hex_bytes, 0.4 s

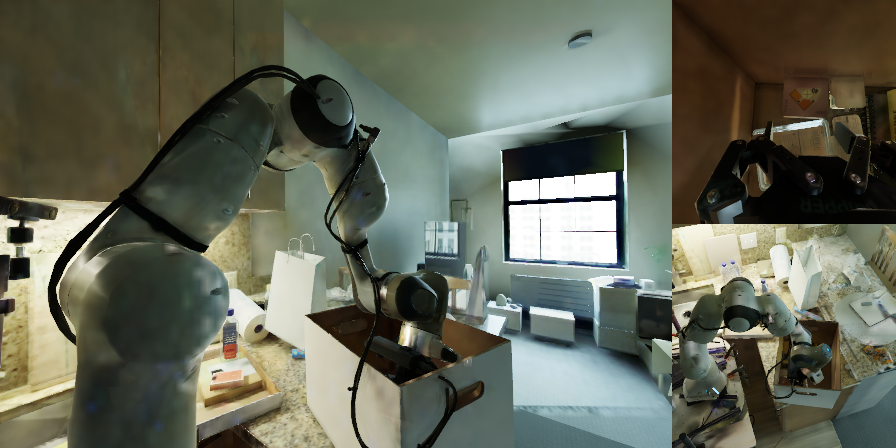R 121 430 538, -33 90 -29, -51 10 86, 81. Camera 498, 0 -1 100, 100 1 0

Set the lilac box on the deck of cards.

86A80A8517FA7EF801226
